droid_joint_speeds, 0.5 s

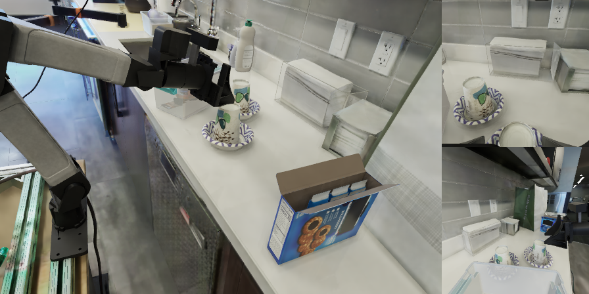R joints 16 72 49 9 -1 0, 398 116 152, 93 28 -23, 29 -96 0, 74. Camera 111 -522 463, 35 75 -56, 92 -37 9

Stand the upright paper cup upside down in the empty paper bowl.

[0.00, -0.10, 0.07, -0.26, 0.00, -0.01, 0.00]
